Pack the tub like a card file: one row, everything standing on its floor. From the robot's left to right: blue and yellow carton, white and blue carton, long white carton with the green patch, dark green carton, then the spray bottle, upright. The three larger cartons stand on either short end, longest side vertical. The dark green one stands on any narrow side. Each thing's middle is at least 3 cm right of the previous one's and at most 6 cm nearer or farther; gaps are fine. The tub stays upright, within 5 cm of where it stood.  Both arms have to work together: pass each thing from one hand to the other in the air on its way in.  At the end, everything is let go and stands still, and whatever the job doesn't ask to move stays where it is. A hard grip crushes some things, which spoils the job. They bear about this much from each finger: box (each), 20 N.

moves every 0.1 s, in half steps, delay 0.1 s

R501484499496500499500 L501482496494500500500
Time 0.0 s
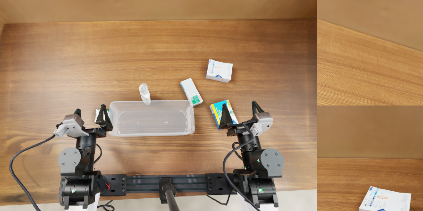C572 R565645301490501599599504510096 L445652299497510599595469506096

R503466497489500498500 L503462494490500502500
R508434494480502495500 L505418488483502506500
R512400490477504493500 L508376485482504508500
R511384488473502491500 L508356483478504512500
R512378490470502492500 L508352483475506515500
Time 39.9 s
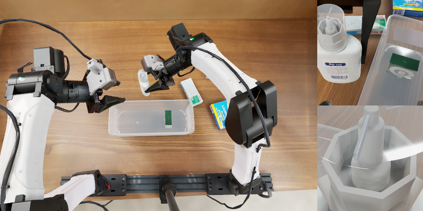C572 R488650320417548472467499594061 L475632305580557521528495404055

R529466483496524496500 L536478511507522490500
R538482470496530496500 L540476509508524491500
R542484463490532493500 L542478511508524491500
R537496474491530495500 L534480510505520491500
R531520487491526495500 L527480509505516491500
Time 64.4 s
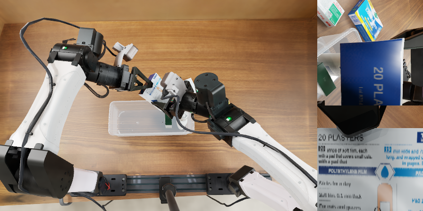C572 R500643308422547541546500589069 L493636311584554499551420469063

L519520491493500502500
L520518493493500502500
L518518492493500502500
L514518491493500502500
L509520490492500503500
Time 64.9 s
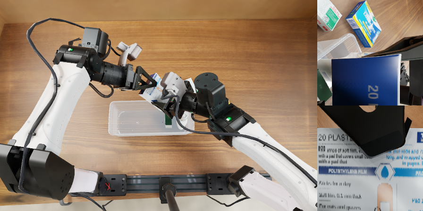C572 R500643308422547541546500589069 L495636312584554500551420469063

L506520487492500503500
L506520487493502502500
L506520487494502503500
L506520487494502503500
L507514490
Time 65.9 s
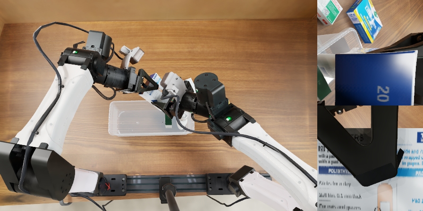C572 R500643308422547541546500589069 L496639310584554498552419472063

hold
hold
hold
hold
L500500500500500500471
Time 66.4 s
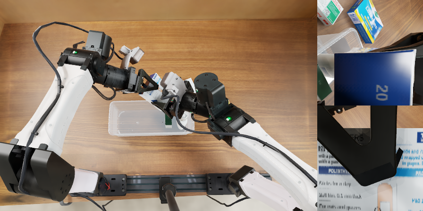C572 R500643308422547541546500589069 L496638310584555498552419471063

L500498500500500500471
L500500500500500500486
L503496500
L503496500
L503496500
L503496500
L503496500
L503496500
L503496500
L503496500
L503496500
L503496500
L503496500
L503496500
L503496500
L503496500
R500500500500500500527 L503496500
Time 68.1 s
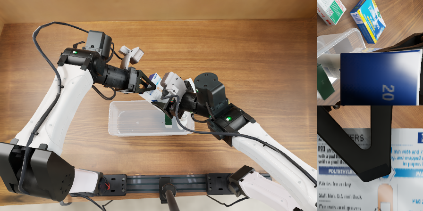C572 R500643308422547541546500589069 L496639310583556498553420471037

R500500500500500500527 L503496500
R500500500500500500514
L493506505
R515494492 L492508506503498506500
R529486486497498500500 L492508506503498506500
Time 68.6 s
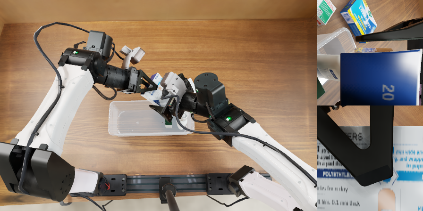C572 R500644308422547541546500589095 L497637310585552497549418472037

R549466479497500500500 L489510503502496510500
R561440483501504501500 L489510501503494514500
R553432489506504503500 L490508499505494513500
R540460512500510494470 L485508492507490520500
R535502527488516484470 L484512482506486527500
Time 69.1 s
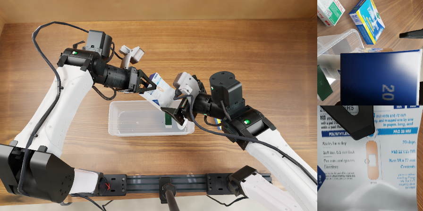C572 R510639305425552541549504587080 L496638310582557501555422471037

R537530539479524476486 L479520476505480537500
R545540549476530470500 L475528474503476544500
R551536554477534469500 L469532477504472547500
R554532557477536469500 L464536480504470549500
R552532556476538470500 L461538481504468552500
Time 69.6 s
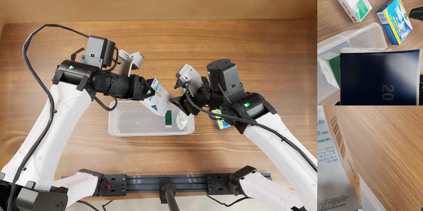C572 R517647311442573536562510578066 L494638305567574513574438473037

R554532554476538470500 L458538481504468552500
R553532551476538470500 L455540481504468552500
R555532553477538469500 L452538481505466554500
R553534551477536469500 L451538482505466554500
R555534550477536469500 L450534484508464553500
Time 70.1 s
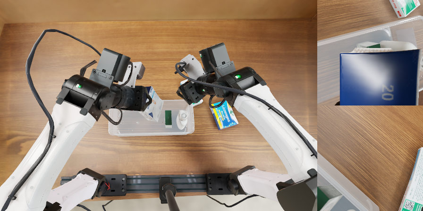C572 R525655319465590528577510563066 L490642300541588524591463482037

R543522536486528477500 L454528494506470541500
R540518534489526479500 L455524496507472536500
R538514529489524479500 L457522496509476535500
R537518531486524479500 L461522492507478534500
R532514524491520483500 L466518496507482528500
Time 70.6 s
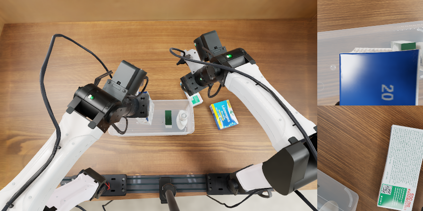C572 R531660324481596519585507552066 L487644297520593531598482492037

R529510521494518486500 L466520499504482525500
R528508517494518486500 L467522497503484527500
R528510517494516486500 L471524496501486525500
R526512516494516486500 L474526498501488525500
R525508514495514487500 L475526501501488523500
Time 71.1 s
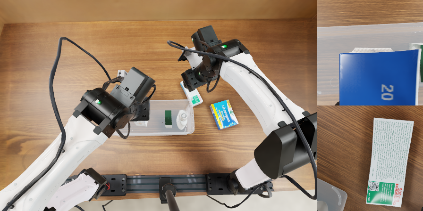C572 R533663327488598515589504546066 L485645296509594533600491497037

R524508509495514487500 L476520500502488521500
R524508503495512487500 L474510498507488520500
R523508502497512489500 L477510498505490518500
R520504505498510490500 L477510501503492514500
R517502505498508493500 L479510502502494513500
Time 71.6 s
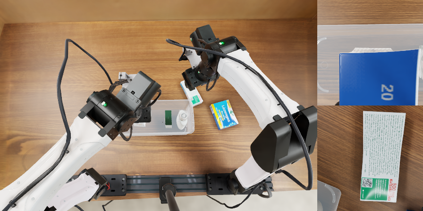C572 R535664327492599512591502542066 L484646295503593535600496501037

R514500505500508494500 L479512502502494513500
R514500505500506494500 L482512502502496513500
R514500505500506494500 L482512502502496510500
R512502505501506496500 L484512499500496508500
R509502502 L489508501500498506500
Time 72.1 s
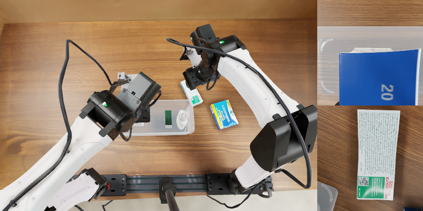C572 R536664327494599512591501541066 L482647295500593536600499502037

R506502500 L494502500
R503502497
hold
hold
hold
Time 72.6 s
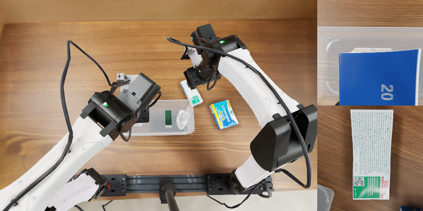C572 R537664328495599512592500539066 L482647296498593536600501503037

R503524494496498499500 L506520503499500501500
R502544491494500497500 L513540504497502503500
R501572499494500497500 L514562505500502500500
R500590506494500497500 L510574504
R501570501494500497500 L503554500500500500500
R503566500494500497500 L501554499
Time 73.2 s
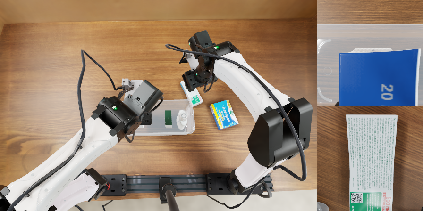C572 R536675329496599510592500539066 L482659295497593536600502502037

R502560507 L506558503500500500500
R502564507 L501564499
R503556497494500497500 L501550499
R503548494 L503544500
R503540494 L503538503
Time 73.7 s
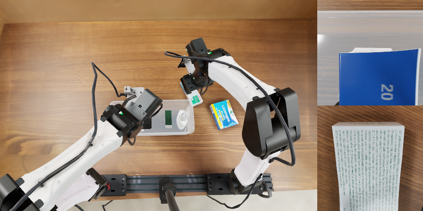C572 R536685331496599511592500539066 L482669295497593536600502502037

R504540493 L503536503
R502536491 L501530501
R502532491 L503524503
R504528493 L503522503
R504522493 L503516503
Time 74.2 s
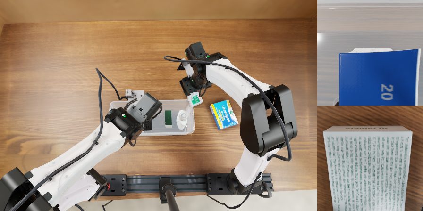C572 R536689331496599511592500539066 L482675295497593536600502502037

R501520499 L503514503
R499520504501498501500 L503514503
R498520509 L503518503501500499500
R499514504 L501518501
R500514497 L501516499
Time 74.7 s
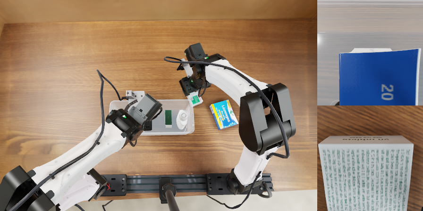C572 R536691332496599512592500538066 L483676296498593538600501502037

R500512497 L500516494
R499508499 L500516494
R500508497 L500516494
R499508499 L500516494
R500508497 L500516494
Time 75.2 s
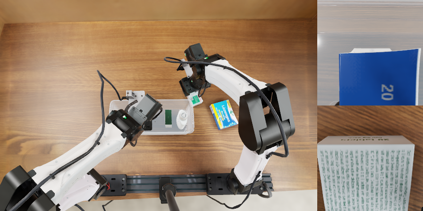C572 R536692332496599512592500538066 L483676296498592538600501502037

R501508496 L500514494
R501506496 L498514493
R500502497 L500514494
L500514494
L498514493
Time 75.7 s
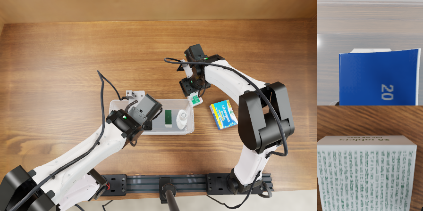C572 R536693332496599511592500539066 L483676296498592538600501502037

L500514494
R500500500500500500473 L501514493494500500526
R500500500500502500473 L501514493494500500526
R500500500500502500488 L503506497497500497514
L506494503
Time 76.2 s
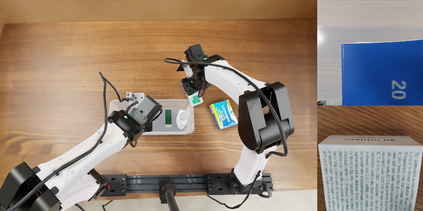C572 R536693332496599511592500539041 L482679295496593536600503502062

L512466511505500491500
L516438518509500490500
R496466513506500503500 L515412516511500491500
R491430527510500504500 L518390522514500488500
R483390533513498506500 L512378519512500487500
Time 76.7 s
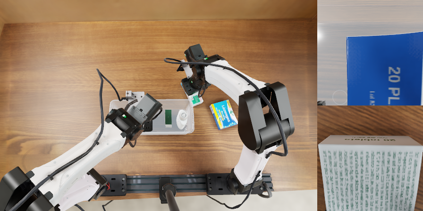C572 R536692331496599509592500539041 L482671294497594535600502502062

R471356544517496510500 L509370517509502484500
R461352540521490516500 L509388519507504477487
R453356533524486519500 L508408524509508473487
R449364524522482520500 L502428518504512474493
R455390516519484517500 L503444511503512479500
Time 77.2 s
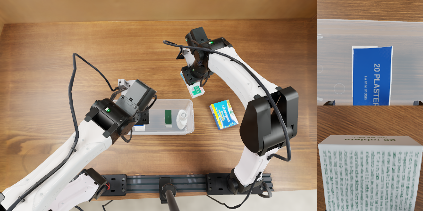C572 R533673337493599513591501541041 L482655297507593536600491502050

R444392511521478522500 L506444511505514477500
R436388504522474523500 L506444511506516476500
R426376501525470526500 L505440513506516473500
R438388500522476523500 L508446510506514478500
R435388495524474524500 L508444510506516476500
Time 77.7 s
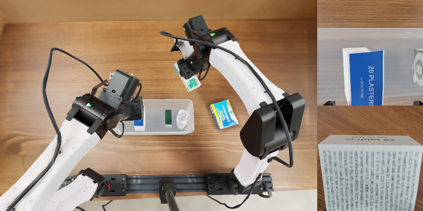C572 R525661338482597519585506552041 L481650298520592534598479498050

R433390488524470527500 L506440511506516473500
R431390486524470527500 L505438513507516471500
R425394470527464530500 L508436515506520467500
R421404456527458533500 L509438517501522463500
R421414436529454534500 L509432519502524459500
